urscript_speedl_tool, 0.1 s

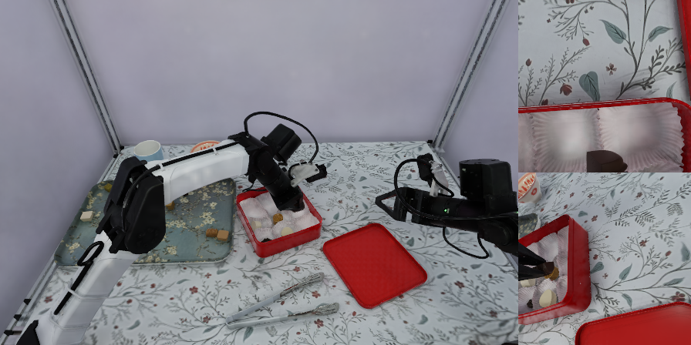R 287 507 468, -51 52 69, 84 48 26, 92. L 82 584 542, 49 86 14, 31 -2 -95, 20. Camera 667, -2 66 75, 100 3 0

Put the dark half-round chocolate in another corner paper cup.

speedl(in_tool([0.000, 0.000, 0.000, 0.00, 0.00, 0.00]), a=5) # right
rq_move(0) # right
speedl(in_tool([-0.009, 0.018, 0.053, -0.03, -0.07, 0.01]), a=5) # left
rq_move(203) # left
